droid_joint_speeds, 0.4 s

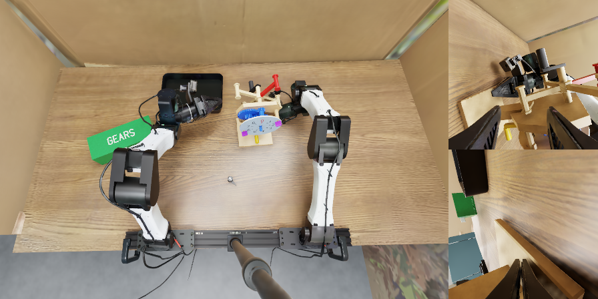R joints -1 148 115 -64 -59 -8, 469 -113 23, -4 86 -52, 3 -52 -86, 0. L joints -6 112 62 29 57 -52, 461 64 169, 42 -89 -18, -25 -31 92, 43. Camera 33 34 893, 33 1 -94, -1 -100 -1

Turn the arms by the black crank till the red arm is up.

[0.00, 0.00, 0.00, 0.00, 0.00, 0.01, 1.00, 0.02, 0.60, 0.53, 0.75, 0.37, -1.07, 0.51]
